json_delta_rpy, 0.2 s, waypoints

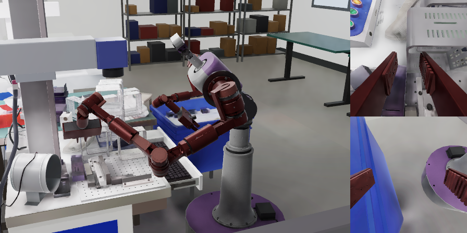R 158 -411 -83, -73 2 -69, 7 100 -4, 92. L 787 173 120, 17 -69 -70, -97 -24 0, 28. Base. Camera 498 1871 841, -8 -94 -34, -100 8 0

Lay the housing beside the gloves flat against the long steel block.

{"right": {"position": {"x": 0.1, "y": -0.1, "z": 0.1}}, "left": {"position": {"x": -88.3, "y": -22.9, "z": 47.0}, "rotation": {"roll": 0.3, "pitch": 0.2, "yaw": 0.4}, "grip": 0.17}}
